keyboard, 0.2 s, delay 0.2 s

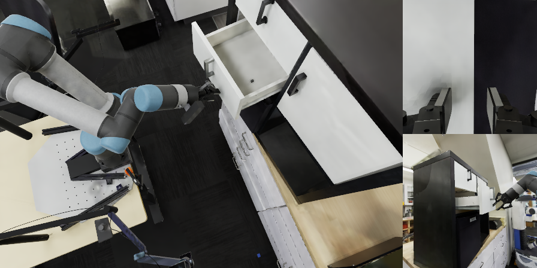R 36 832 444, 69 62 37, -55 78 -29, 30. Camera 1231, -1 94 33, 100 1 0

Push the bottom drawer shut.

> d7 f2 w4 z9
